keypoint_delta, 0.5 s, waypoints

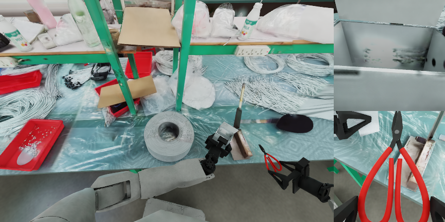R 503 650 146, -39 61 69, 87 0 49, 77. L 309 712 317, 57 19 80, 81 0 -58, 83. Base. Head 12 54. Camera 886, 0 81 58, 100 0 0

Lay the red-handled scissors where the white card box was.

R500500500534501520464501480 L493608504494502507500500499 B500500500
